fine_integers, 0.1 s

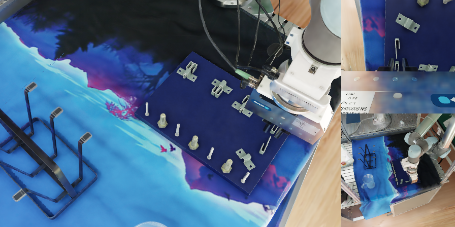R 279 342 52, 0 0 -100, 20 -98 0, 18. Camera 704 390 725, -39 -30 -87, -68 73 5
27896,34245,5235,31216,3083,-10,1842

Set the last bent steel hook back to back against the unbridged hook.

29598,34494,5302,31111,4021,11,1954
